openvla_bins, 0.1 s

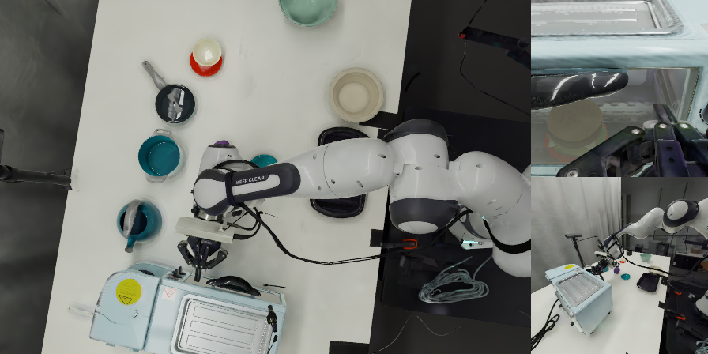R -171 251 1216, -20 95 25, -98 -21 2, 1. Camera 1378, 1 -6 -100

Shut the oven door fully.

128 118 130 128 128 128 45
